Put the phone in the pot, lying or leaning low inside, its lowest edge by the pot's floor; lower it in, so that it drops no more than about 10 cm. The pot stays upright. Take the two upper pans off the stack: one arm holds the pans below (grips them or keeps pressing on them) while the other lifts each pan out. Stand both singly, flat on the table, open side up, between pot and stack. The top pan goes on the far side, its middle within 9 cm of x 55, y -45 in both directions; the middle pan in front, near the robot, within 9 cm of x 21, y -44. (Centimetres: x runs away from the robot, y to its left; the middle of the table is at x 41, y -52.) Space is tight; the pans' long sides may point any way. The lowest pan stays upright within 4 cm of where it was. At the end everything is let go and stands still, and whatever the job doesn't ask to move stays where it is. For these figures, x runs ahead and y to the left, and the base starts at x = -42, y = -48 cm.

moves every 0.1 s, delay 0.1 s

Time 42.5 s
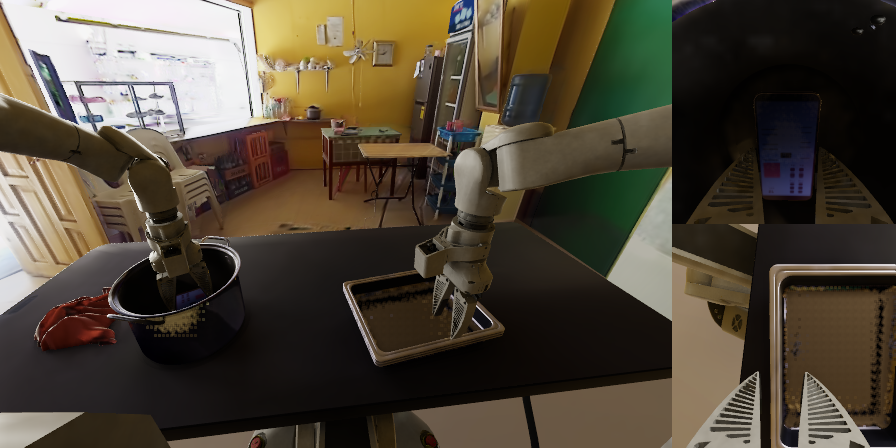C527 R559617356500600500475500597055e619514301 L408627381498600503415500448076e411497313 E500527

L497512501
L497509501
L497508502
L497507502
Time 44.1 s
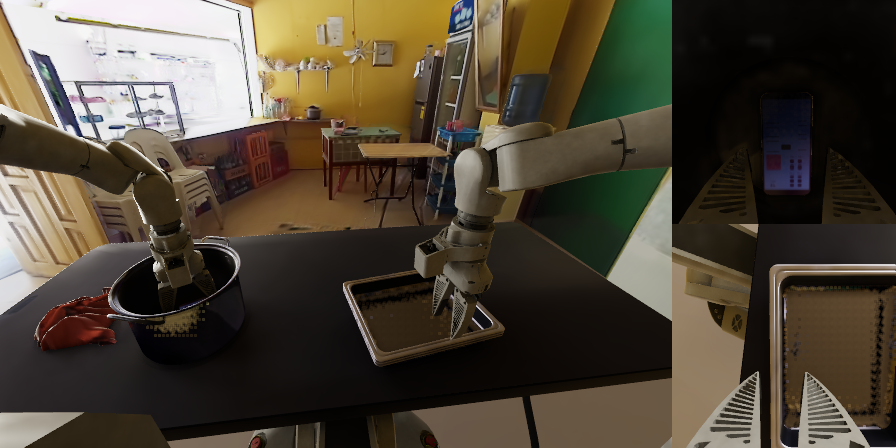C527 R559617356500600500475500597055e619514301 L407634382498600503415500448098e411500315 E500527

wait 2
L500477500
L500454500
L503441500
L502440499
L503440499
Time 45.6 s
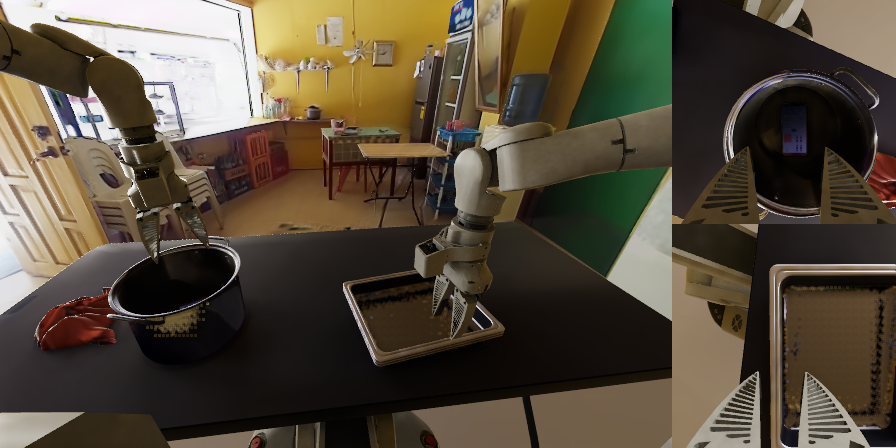C527 R559617356500600500475500597055e619514301 L415586378504600505414506450090e408478300 E500527

L536495488502503492494
L534499487502503492490
L533501486502503492494
L533500486502502492490
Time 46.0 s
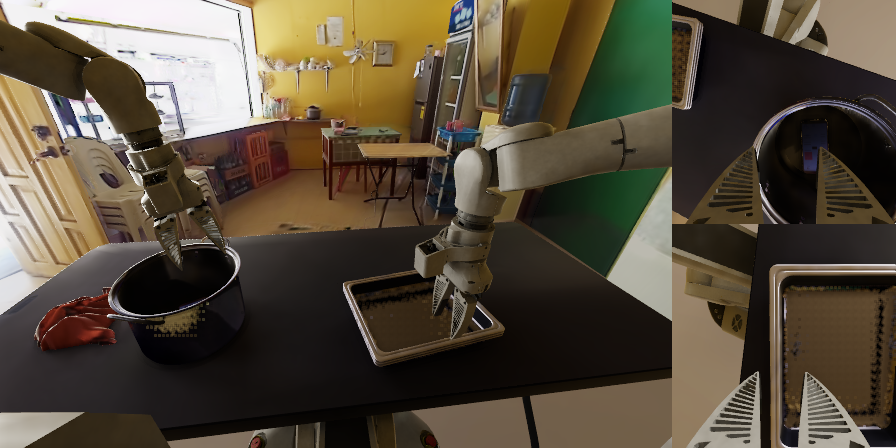C527 R559617356500600500475500597055e619514301 L429586373515599507413516454077e405475294 E500527

L533500486502502492494
L532502486502502492490e480508484
L532503486502503492494e479512485
L532505485502502491490
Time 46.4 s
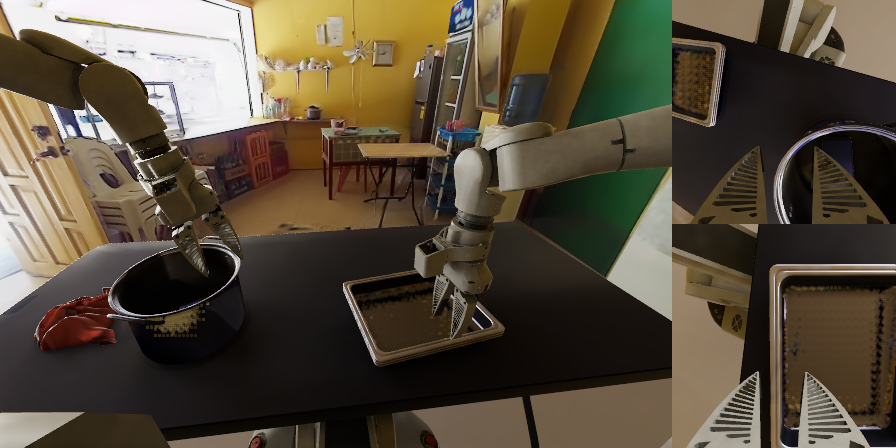C527 R559617356500600500475500597055e619514301 L442587368525596509414527458063e399476289 E500527

L532507485502502491494
L532507486503502490491
L532508486503502490495
L531510485503502490495
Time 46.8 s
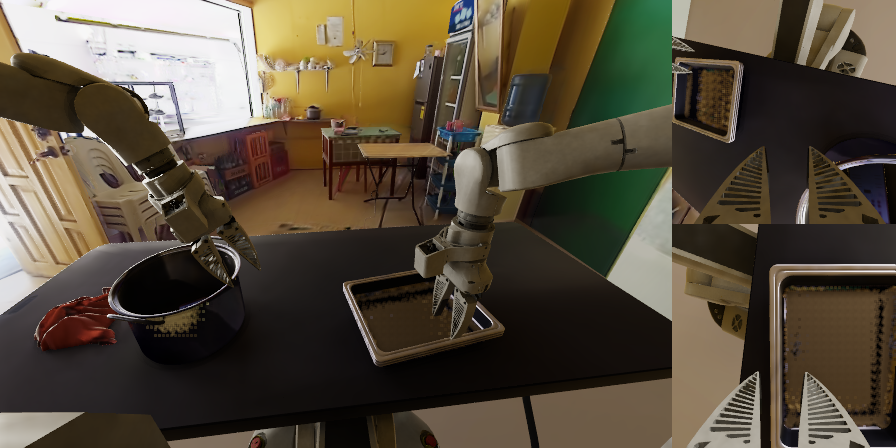C527 R559617356500600500475500597055e619514301 L453589363536593512416537461053e394480284 E500527

L531511486504502489500e482523488
L531512486504502488500
L531514486503502488500
L530516486503501488495
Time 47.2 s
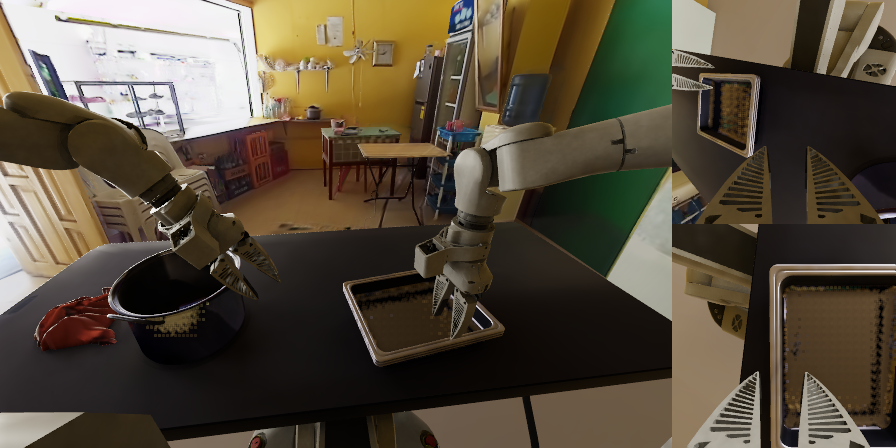C527 R559617356500600500475500597055e619514301 L466594358550585516422553467048e386489279 E500527

L529518485503501488495
L530518485504501488495
L530519485504501487500
L530518485503502487500
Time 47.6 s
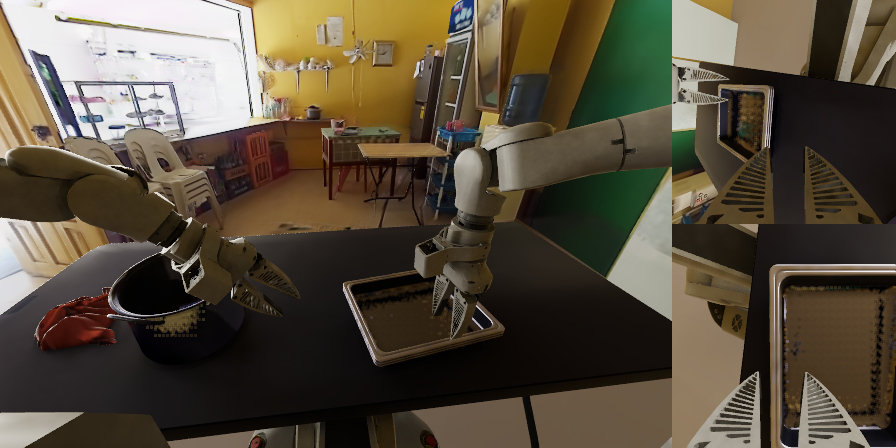C527 R559617356500600500475500597055e619514301 L477601354563575520430566473041e382500276 E500527

L528519485503502488500e498517504
L528521484503501488496
L528521484503501487495
L528521484503501488495
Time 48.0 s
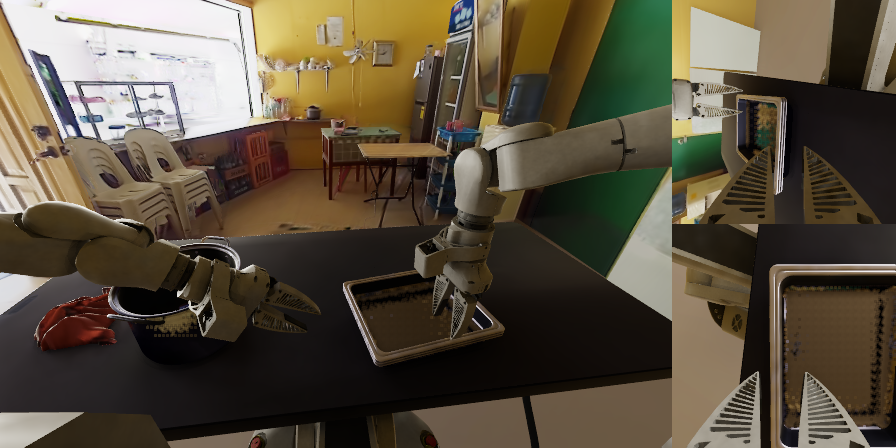C527 R559617356500600500475500597055e619514301 L489608350576561524443579480037e381507278 E500527

L528523483503502488500
L528522483503502488500
L527525482502502489500
L516517487501501494500
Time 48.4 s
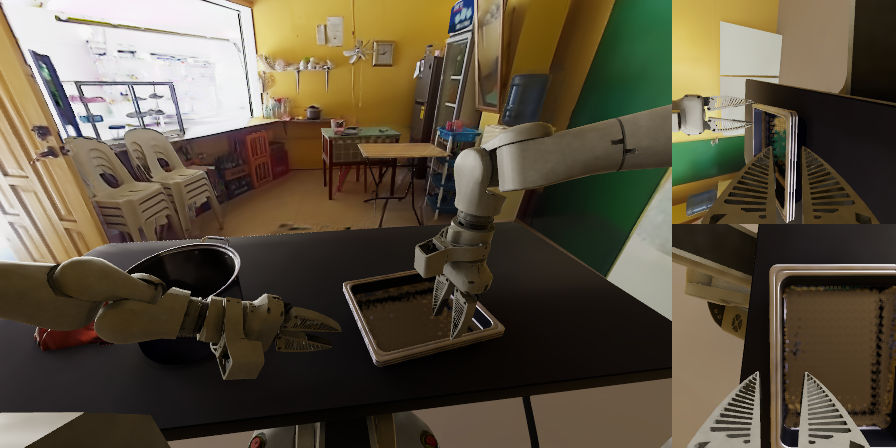C527 R559617356500600500475500597055e619514301 L500615345586545526457589487034e384513286 E500527

L514517488500501495495
L517513492502501494495
L516517490501501495500
L509511492500501497500
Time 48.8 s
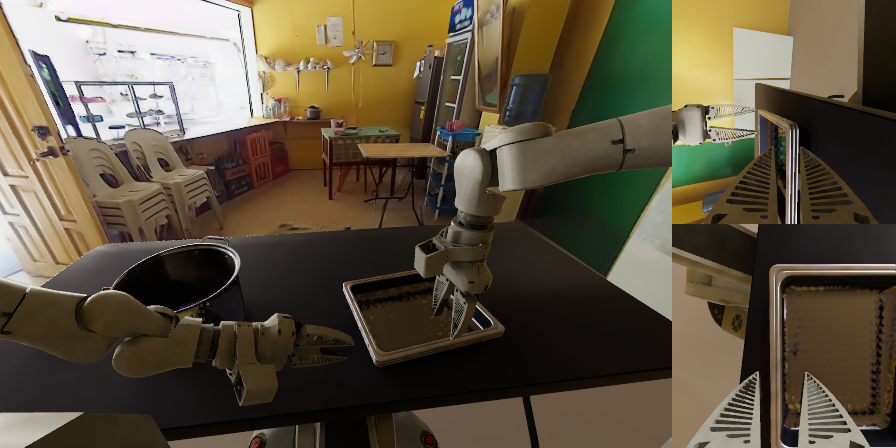C527 R559617356500600500475500597055e619514301 L506620343589537526465593490029e388519295 E500527

L507509496
L508508500
L508508500
L507506500
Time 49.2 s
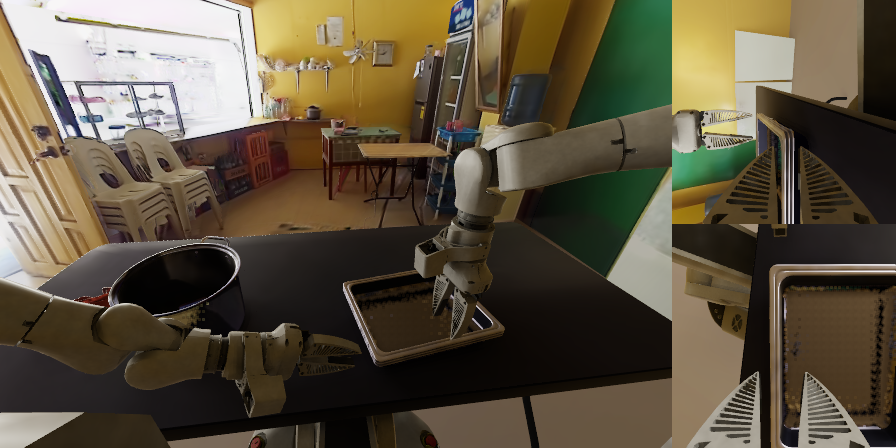C527 R559617356500600500475500597055e619514301 L509624341590535525466594491029e390522299 E500527

L506505501
L505504501
L504504501500499499500
L505504502
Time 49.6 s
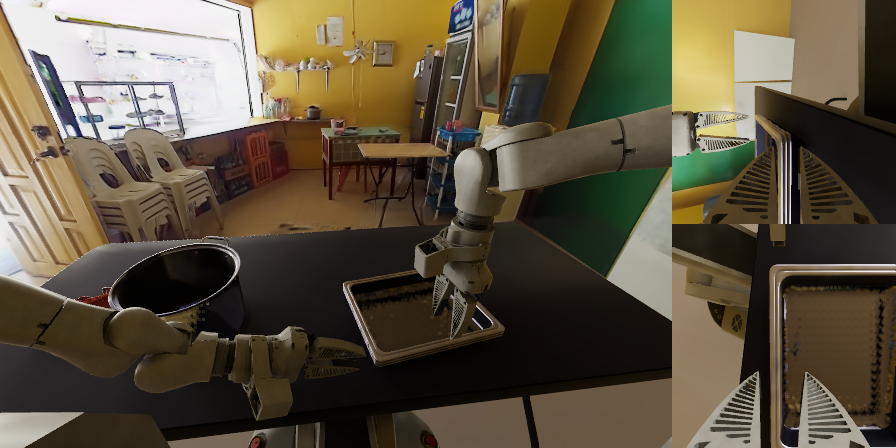C527 R559617356500600500475500597055e619514301 L512626342590535525466594491029e392524302 E500527

L503503501
hold
hold
hold
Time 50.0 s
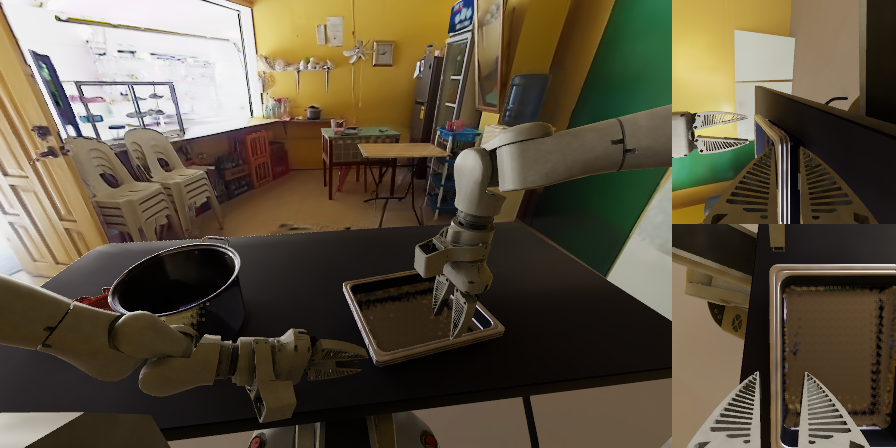C527 R559617356500600500475500597055e619514301 L513627342590535525466594491029e393525303 E500527

hold
hold
hold
R498514498 L503506499
R497527497 L505511499
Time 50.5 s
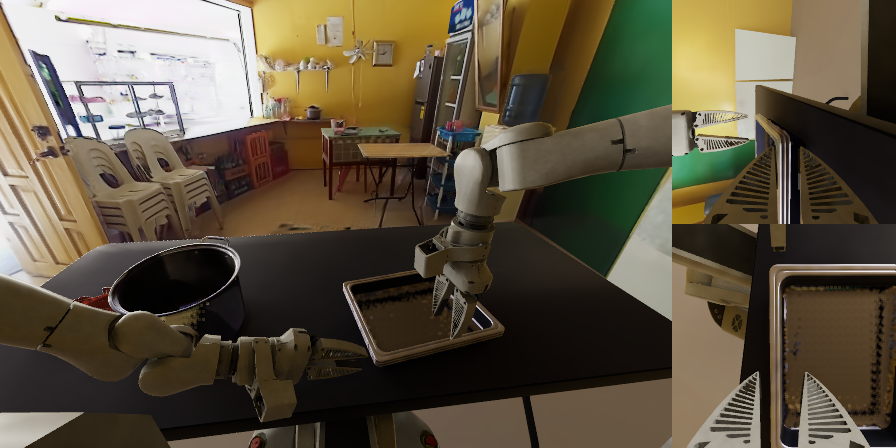C527 R559618356500600500475499597055e619514301 L513627342590535526467594491029e394525303 E500527

R498523495 L504509498
R499521494 L503507497
R499521496 L503506499
R500520495e496505506 L503507499
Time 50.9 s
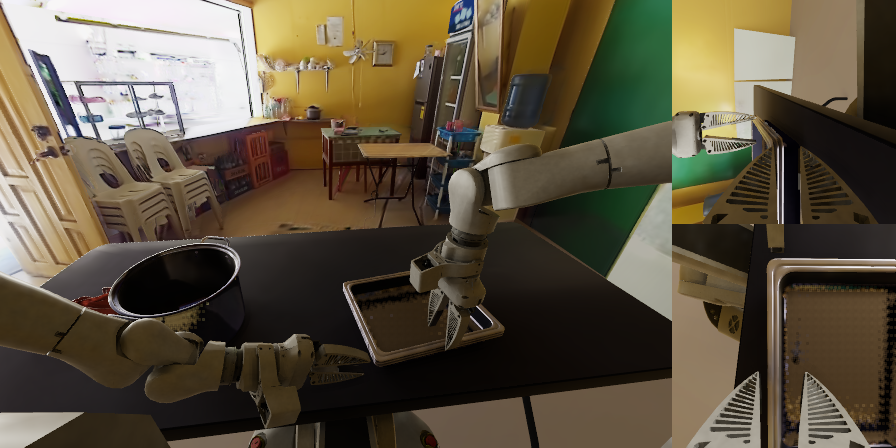C527 R558626355499600501475499597055e618518303 L515631342590535526467594491029e395528305 E500527

R501517496e496503505 L503506499
R500509498 L502503499
R499508498 L503501500
R500509497 L503500501
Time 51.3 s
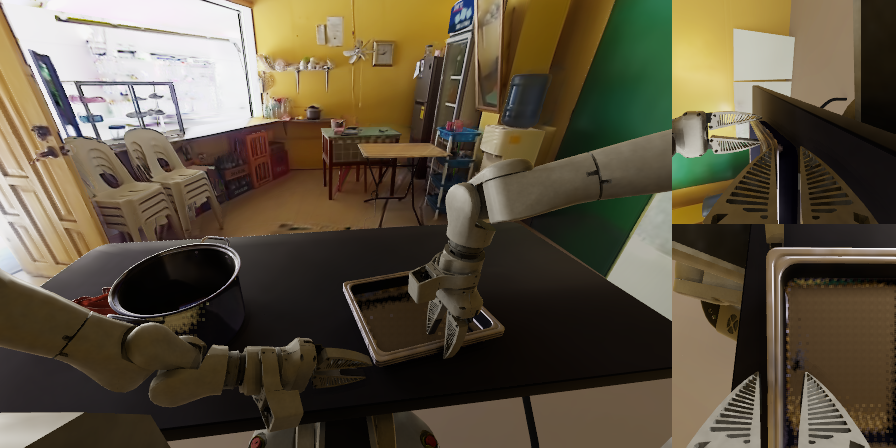C527 R558631355500600501475499597055e617519304 L515632341590535526467594491029e397529306 E500527

R500510497 L503500501
R500506498 L502501501
R500506498 L502501501
R500507498 L503501500
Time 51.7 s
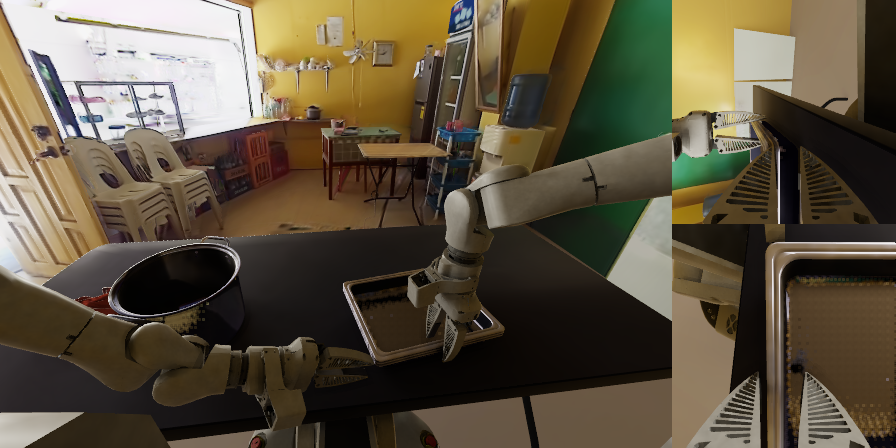C527 R558634354500600501475499597055e617520304 L517632342590534526467594491029e397530307 E500527

R500508498 L503501501
R500508498 L503501500
R500505498499500499460
R500503498499500499460
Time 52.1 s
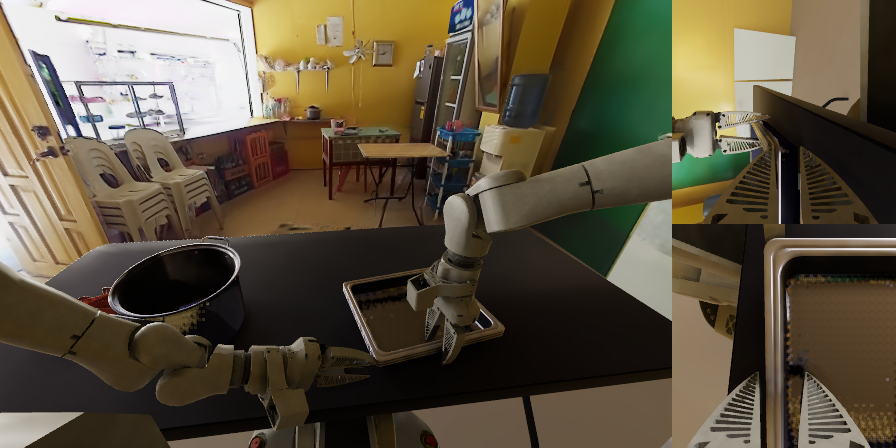C527 R558636354500600500475500597046e617521304 L518633342590534526467594491029e398530307 E500527

R501502499499500500464
R501501499499500500467
R501501498499500500467
R501502497499501500467
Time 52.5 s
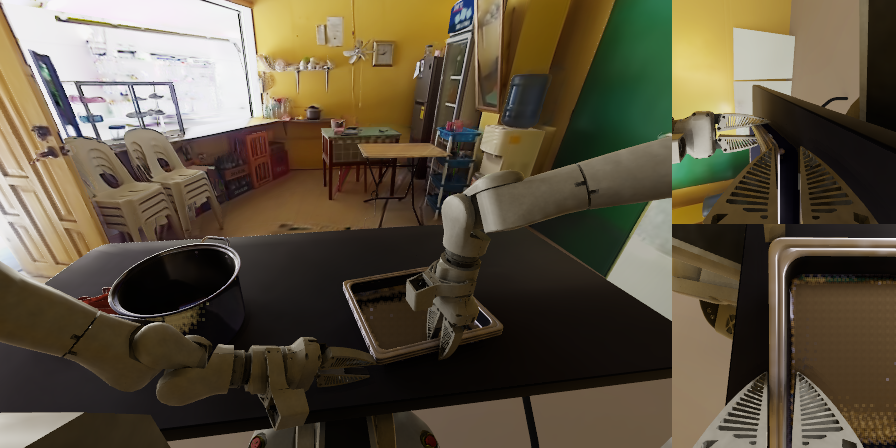C527 R557636355500600500475500597034e616521305 L517633342590535526467594491029e398530307 E500527

R501502497
R501502497
R501502497
R501502497
R501502497
R501502497
R501502497
R501502497
R501502497
R501501497
R501502497
R501502497
R501501497
R501499497 L500499500
R501497497 L500498500
R501494497 L499493500
R501492497 L498489500
R501493498 L503494502
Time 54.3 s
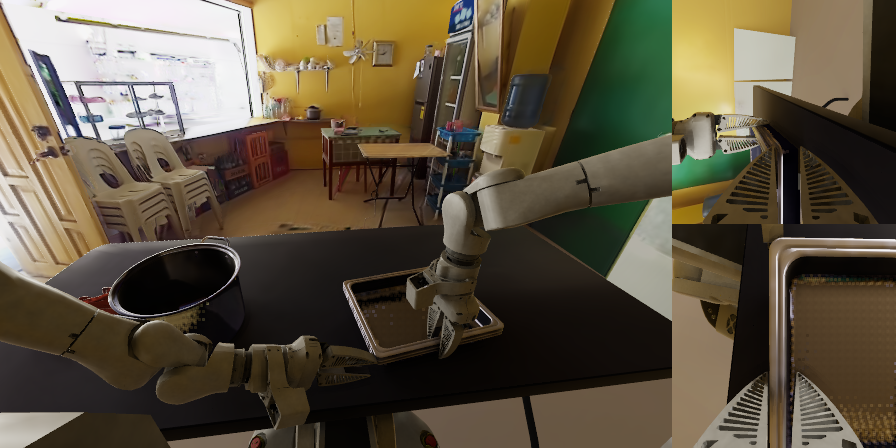C527 R558635355500600500475500597033e616520305 L518631342590535526467594491029e397529307 E500527

R501495498 L509499504
R500497497 L511499504500500499488
R500499497 L509497504500500499488
R500499497 L504498504500500500478
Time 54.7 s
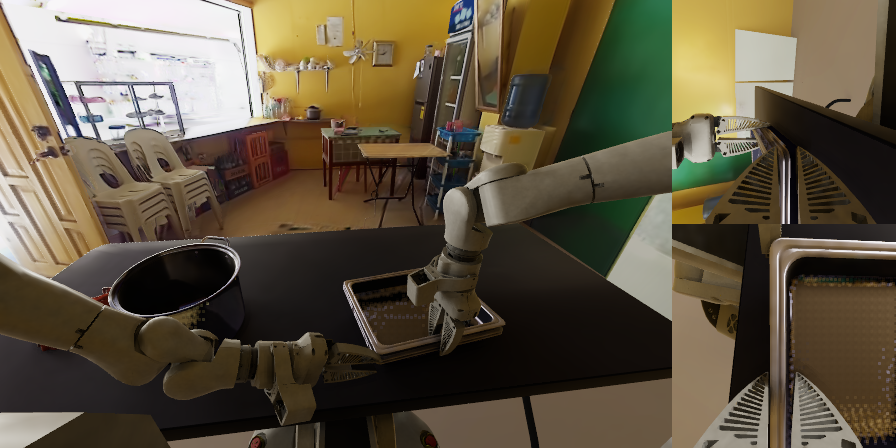C527 R558633355500600500475500597031e617519304 L521630342591534525467594491019e398529308 E500527

R500499497 L500500503500499501484
R500500497 L499500503501499500490
R500500497 L499499503501499500490
R500500498 L499499503501500500490
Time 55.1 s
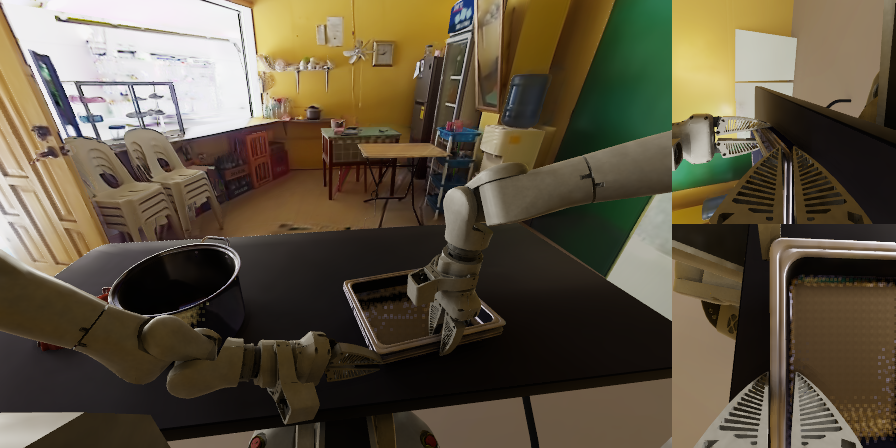C527 R558633355500600500476500597031e617519304 L522630342591534525467594490011e399529308 E500527

R499496498501500500490 L499499503
R499492498503500500490 L499499503
R500489500504500501490
R501489502505500501472
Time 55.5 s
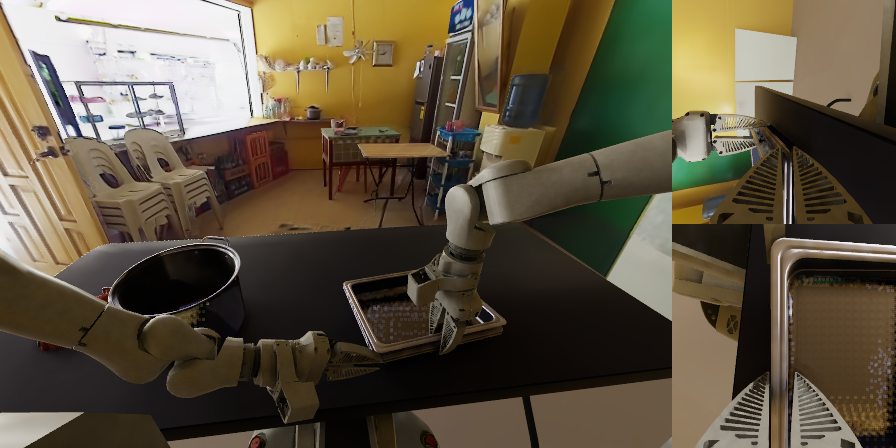C527 R557631354500600502476498597028e618519303 L522630343590534525467594491011e399529308 E500527

R501489503507499501474
R501488503508499502475
R500487503509500502477
R500487503509500502479
